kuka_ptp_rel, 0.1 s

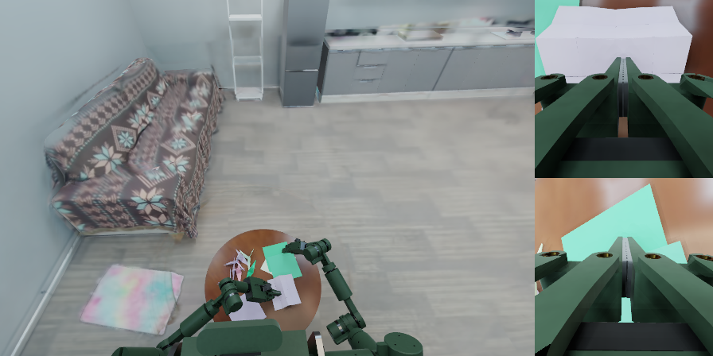R joints 133 -97 67 69 25 -78 -143, 586 -181 22, 38 44 -82, -7 -87 -49, 0. L joints -98 -111 149 -88 -9 73 20, 363 -124 20, 12 -64 -76, -98 -18 -1, 0. Camera -62 -45 1274, 69 -4 -72, -6 -100 0

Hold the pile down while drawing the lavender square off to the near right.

L: PTP_REL {A1 0.81, A2 0.28, A3 0.67, A4 -1.00, A5 0.66, A6 0.34, A7 -0.45}
